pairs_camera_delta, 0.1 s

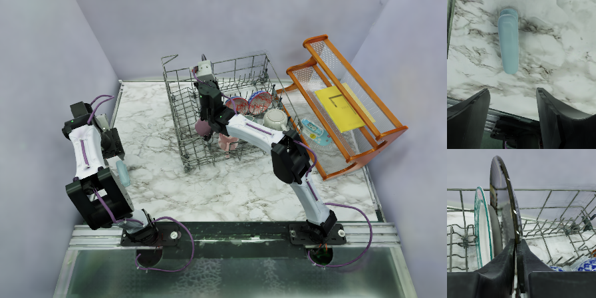R -44 -262 937, -2 -86 51, 97 -14 -20, 5. L -399 36 894, -12 26 96, 91 -35 20, 52. Camera 948, 1 -49 -87

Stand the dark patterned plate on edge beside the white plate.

R: position x=+4 y=+5 z=+25 rotation rx=-1.7 ry=-1.0 rz=+0.6 grip=-5 | L: position x=+0 y=+0 z=+0 rotation rx=-0.1 ry=+0.0 rz=+0.0 grip=+1
